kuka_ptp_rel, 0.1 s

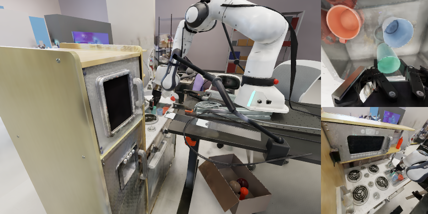R joints -22 64 4 -103 -23 182 5, 616 -148 -2, 24 -1 -97, 5 100 1, 49. Camera 148 819 469, 35 -85 -40, -92 -39 0

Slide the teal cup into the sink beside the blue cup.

GRIP(8.5)
